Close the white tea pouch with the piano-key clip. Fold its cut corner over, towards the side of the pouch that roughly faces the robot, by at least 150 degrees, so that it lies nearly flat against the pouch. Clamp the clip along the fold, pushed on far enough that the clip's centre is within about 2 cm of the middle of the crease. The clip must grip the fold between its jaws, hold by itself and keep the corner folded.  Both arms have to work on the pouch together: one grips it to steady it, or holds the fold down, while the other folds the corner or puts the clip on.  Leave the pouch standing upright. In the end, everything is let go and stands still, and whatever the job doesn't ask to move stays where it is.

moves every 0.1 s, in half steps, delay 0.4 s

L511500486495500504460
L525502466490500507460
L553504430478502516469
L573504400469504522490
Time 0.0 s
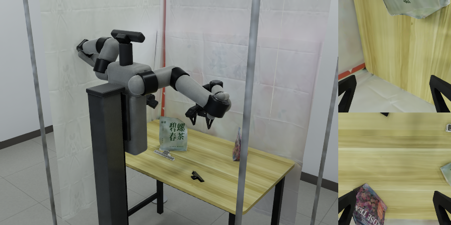C520 R540671665503600502423502564089e546613580 L471671724537582544446558439089e393580714

L579524387466508522500
L573544390467506520500e626574532
L558578406470504520500e618580516
L558592423478504516500
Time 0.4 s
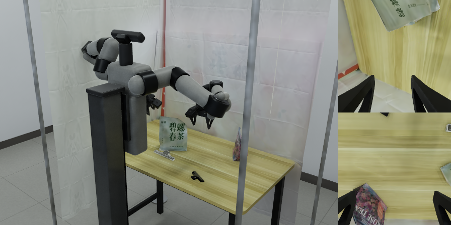C520 R540671665503600502423502564089e546613580 L480671713525591533440542432044e405587719

L545608426478502516500
L544612421476502515500
L546606425478504513500e584564471
L547600428479504512500e582554464
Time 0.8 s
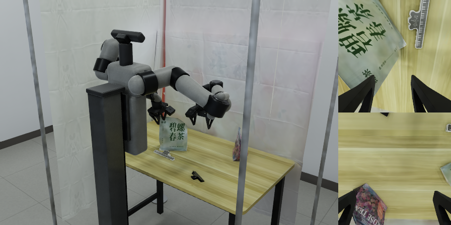C520 R540671665503600502423502564089e546613580 L490684699513597519435523428044e424600723

L533572440483502510500
L523548452488502506500
L511522468492502501500
L508508483
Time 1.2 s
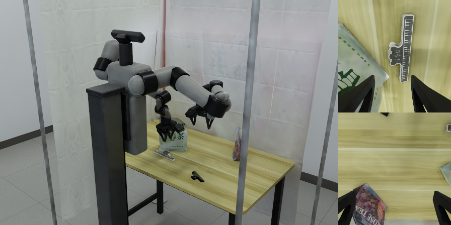C520 R540671665503600502423502564089e546613580 L499707688501600505433505426044e440614718

L503502490
L502502491
L502502491
L502502491
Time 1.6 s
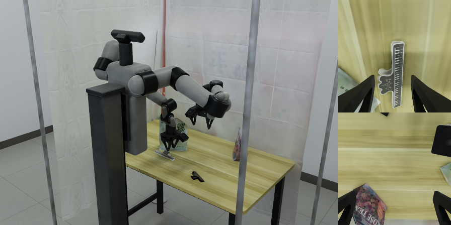C520 R540671665503600502423502564089e546613580 L501712684499600502433501426044e445618716

L502502491
L500500493
hold
hold
hold
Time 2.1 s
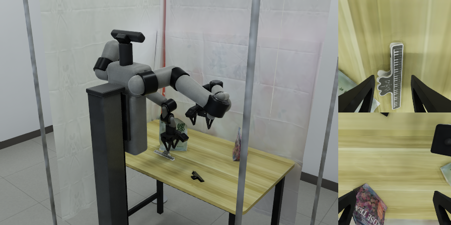C520 R540671665503600502423502564089e546613580 L501712683500600501432500426044e445618715

hold
L500506500
L500510500
L501514498
L500516500
L501514496
L501512496
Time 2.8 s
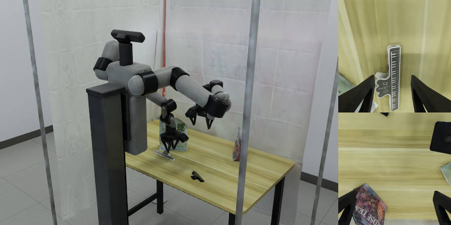C520 R540671665503600502423502564089e546613580 L501712682500600500432500426044e445619715

L502514497
L501512498
L501512496
L501514496
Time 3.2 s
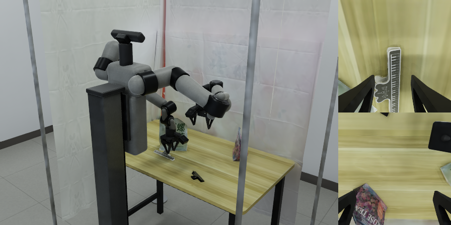C520 R540671665503600502423502564089e546613580 L501715682500600500433500426044e445620714

L500514497e512500494
L501514496e512500494
L502512497
L506508499
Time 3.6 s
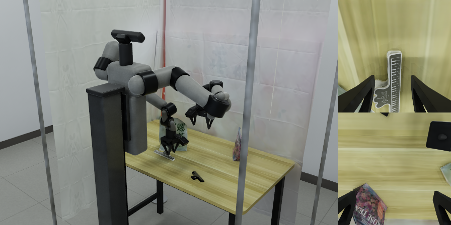C520 R540671665503600502423502564089e546613580 L501718682500600500433500426044e446621714

L504508501
L503514500
L501514498
L500512497
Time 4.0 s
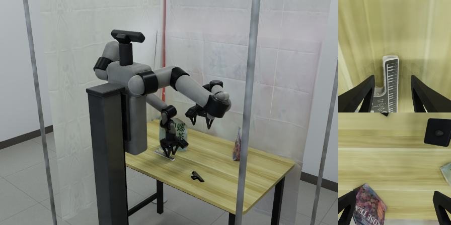C520 R540671665503600502423502564089e546613580 L501720682500600500433500426044e447622713

L501512498
L501512498
L500514500
L500514497
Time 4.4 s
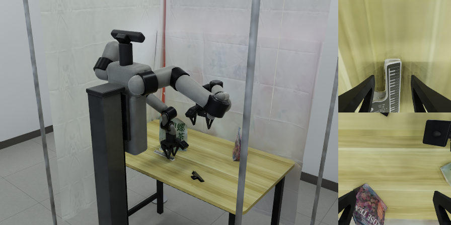C520 R540671665503600502423502564089e546613580 L502723682500600500433500426044e447623712

L500510497
L500500500
hold
L500498500
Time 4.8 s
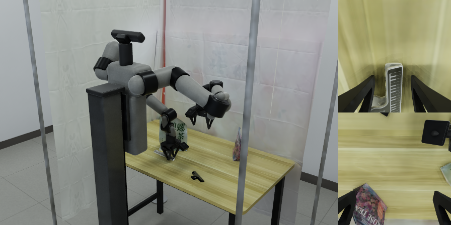C520 R540671665503600502423502564089e546613580 L502725682500600501433501426044e448624712

hold
L500500500500500500460
L498500499500500500460
L499500502500500500471
L499500502500500500482
L500500500500500500482
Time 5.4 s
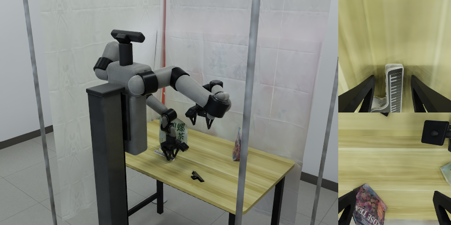C520 R540671665503600502423502564089e546613580 L502725682500600501433500426024e448624712

L500500500500500500482
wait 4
R495500496500500503460 L500488500
R490502490498500506460 L500476500
R478502483496500515474e508454493 L497450498497502498490
R467502480498502523494e508444493 L498430506499506494490
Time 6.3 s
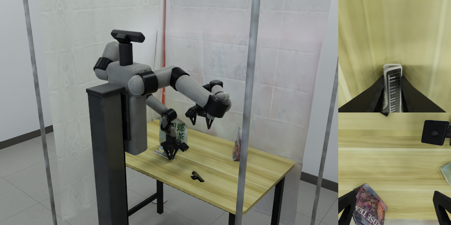C520 R540671665503600502423502564089e546613580 L502725682500600501433500426019e448624712

R475496484495504526500 L496426505494518485490
R478494493493504532500 L498430499486528475490
R473494500492502537500 L490436497482536471490
R476494502491502536500e507500528 L491438498480538467490
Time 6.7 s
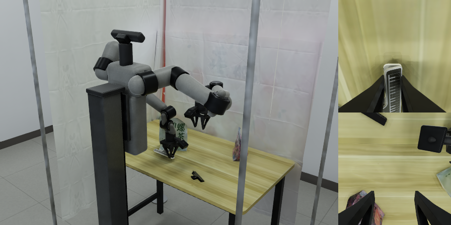C520 R535671661492600498424495564047e546609580 L502715678504600495428500430019e444617715

R479492504492502534500e508494529 L495436496479540464490
R480488510495502534500 L494438495478540466490
R477486510495502534500 L492440494480540467490
R475494504491500536500 L492440491481538466490
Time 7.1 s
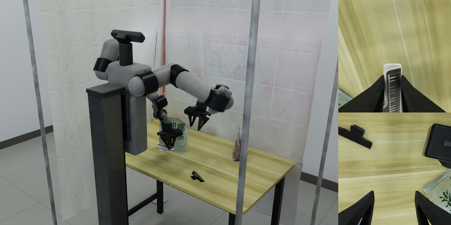C520 R529671659465593492429479567047e547608582 L501701673523594475413509452019e434602721

R474498511491500536500e506506542 L492440487478540466490
R473500522492502534500e506506552 L491440488478540466490
R472500554495502534500 L494446495480538467490
R470508577496500532500 L499446494481536468490
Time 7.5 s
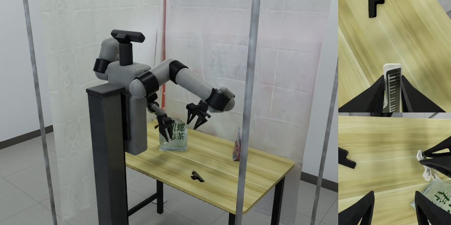C520 R525669661444582490437466570047e548610588 L500690669534582453406523474019e425593722

R469514564498498523500 L499464494487526478490
R474510548499498514500 L498480493491516486490
R493502522501498506500e501496536 L501492498496506492490
R501500508e501490518 L508496503
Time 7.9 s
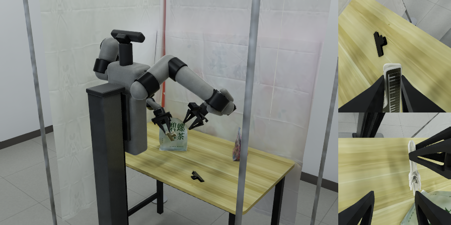C520 R518671671424563487450456575047e548615599 L498676664533562429411545498019e420591722

R502496504 L506500505
R499496504 L506500505
R498496503 L506498505
R499496504 L505500504
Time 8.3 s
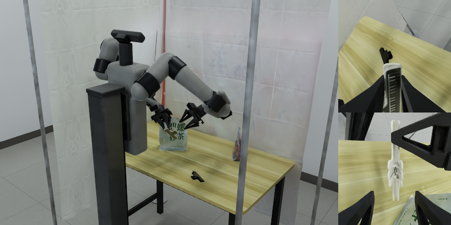C520 R516673674421560485451454574047e548618607 L497675663531558425412548501019e420592723

R499496504
R498498503
hold
hold
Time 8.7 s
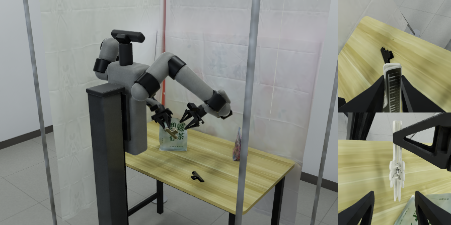C520 R516673674421560485451454574047e548617607 L498675663532558425413549501019e420592723

hold
hold
R487508498
R476516495
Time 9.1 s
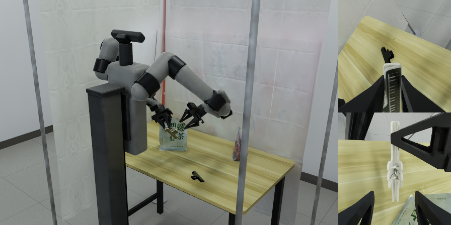C520 R516672675421559486451453574047e548617607 L498675663532558425413549501019e420592723

R463526490
R455534486e500496500
R466528489e501488506
R483518492
R500506503
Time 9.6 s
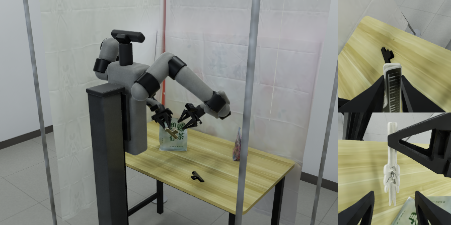C520 R511674675421559486451452573047e548618607 L498675663532558425413549501019e420592723

R500504500
hold
hold
R503502500500500497469
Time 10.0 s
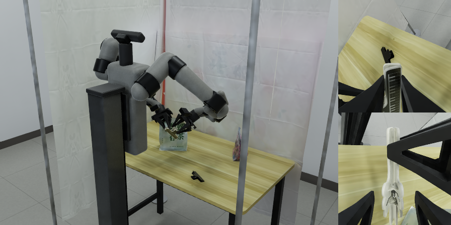C520 R506679673420559486452452573047e547618607 L498675663532558425413549501019e420592723

R503502500500500497469
R502500501500500500482
R500498500500500500495
R501500498500500500495
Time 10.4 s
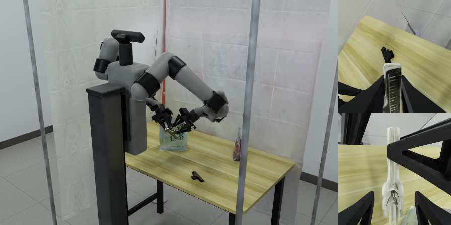C520 R506679673421559485451453573034e547618607 L498675663532558425413549501019e420592723

R500500500500500500495
R500500500500500500505
hold
hold
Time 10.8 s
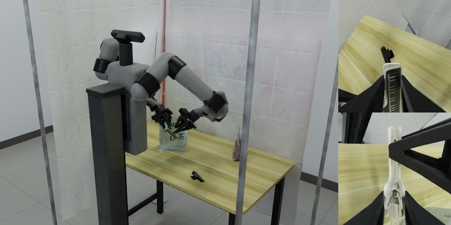C520 R506679673421560485451453573021e547618607 L498675664532558425413549501019e420592723

hold
R500500500500500500490 L500498500500500500526
L499498502500500500526
R500500500500500500482 L494488518500500500522
R500500500500500500487 L488476533502500501505
R505498504497502498489e504480511 L480466553500486507500
R510496510494506498489e505476514 L478460569500472513500
R522490521492512497489 L477466570499456522500
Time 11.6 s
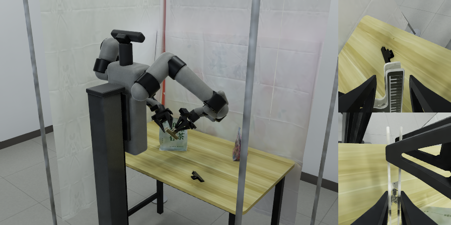C520 R506679673421560486451453573012e547617607 L497674664532558425413549501043e418590722

R526488525491516496490 L478474569498444526500
R528486526491516496490 L481476566497440528500
R529488524491516496490 L482474567497440528500
R530490523489518494490 L482474567498440529500
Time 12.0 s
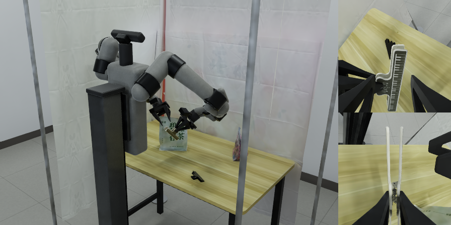C520 R508678675421560487454457578012e548614608 L494667678543561433411540478043e409581719

R532490524488518493490 L482476564498440529500
R538488536483526492490 L482488564497440528500
R545486546477532490490 L482502564496438525500
R552486557474538488490e503462520 L480518563497438528500
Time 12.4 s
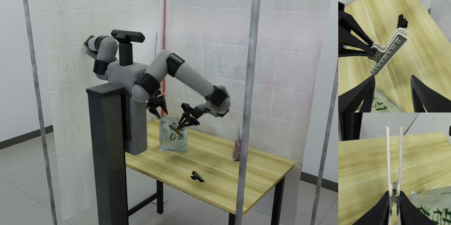C520 R512676680422562491461463584012e549611609 L492663689554568451420524444043e399573714

R556484565472542487490 L484522558495440526500
R553480570476542489490 L490520557496444525500
R550480570476542489490 L489524552496444525500
R539486552482530491490 L489522534496460519500
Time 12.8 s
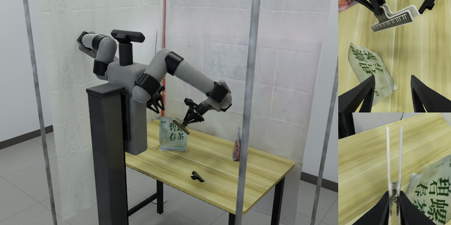C520 R523674690426567499483483597012e550606612 L487664705555580478455507411043e394569710

R524488538490520493490 L492518521496474512500
R510494520495510496490 L498508509498488506500
R504498508 L500504500
L501502496
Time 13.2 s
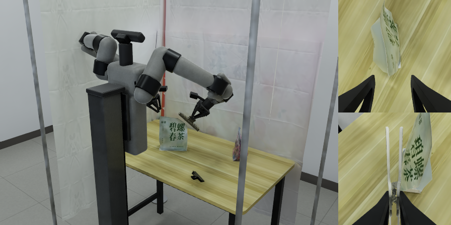C520 R532671700431573505506498600012e550601615 L485667714548587494485502401043e396569712

hold
hold
R500500513 L505508496
R498500523500502500490 L508514496
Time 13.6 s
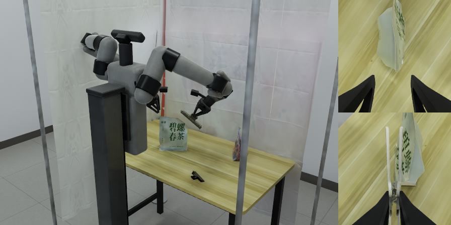C520 R533670703433574506510500600012e549600618 L485668716547588497491501400043e398571713

R492500541500504500490 L516524495
R489500554500504500490 L522532494
R483506552 L525538494498498499500
R476516539 L523540492
R479516524 L519530492
R487514518 L515520494
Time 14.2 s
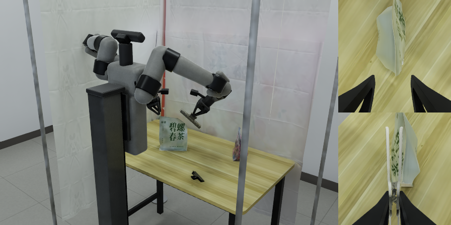C520 R531671711432573508513501599012e548602623 L488673716546589497491501400043e402574716

R497506510 L510508497
R501502506 L504502501
R503502502
R503502502
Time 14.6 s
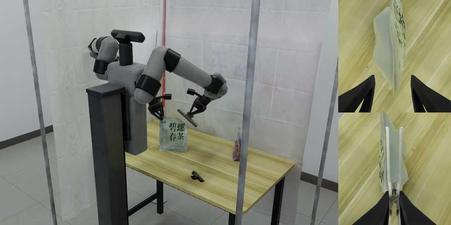C520 R527673715432573507512501599012e547604627 L490679714546589497491501400043e405578718

R503502502
hold
hold
hold
L500502500500500500460
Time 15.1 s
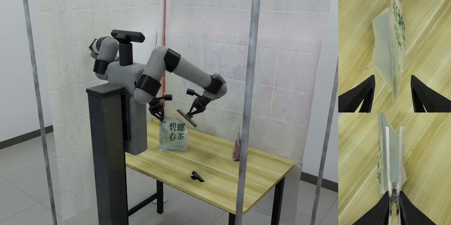C520 R528673716433573508512501599012e547605628 L491679714546589497492501400043e406579719

L500502500500500500460
L500500500500500500472
L501500498500500500493
hold
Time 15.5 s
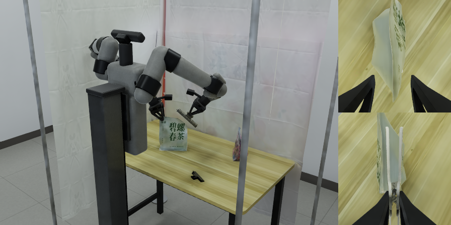C520 R528673716433574508512501599012e547605628 L491679715546589497492500400018e406579719

hold
hold
hold
hold
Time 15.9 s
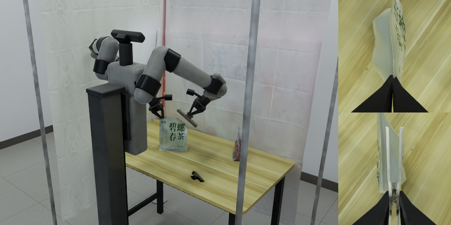C520 R528673716433574508513501599012e547605628 L491679715546589497492501400000e406579719

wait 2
R497502500
R496504499
R494504498
R492506497
R494508498
R491508496
R490508497499500502490
R488508496
R490508497
